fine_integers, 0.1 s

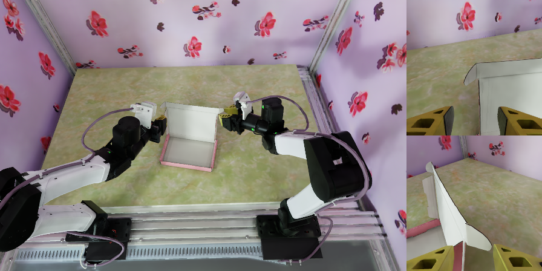R 354 -113 164, 55 80 -24, 81 -58 -9, 31. L 331 120 186, 90 -33 -28, -34 -94 0, 38. Camera -181 -34 848, 54 0 -84, -2 -100 -1
35386,-11272,16395,-18756,-8845,-14010,3093,33135,11999,18633,23232,-4046,17413,3841

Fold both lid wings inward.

35266,-11439,16787,-19176,-8181,-14561,1956,33402,11951,18497,23237,-4002,17431,3966
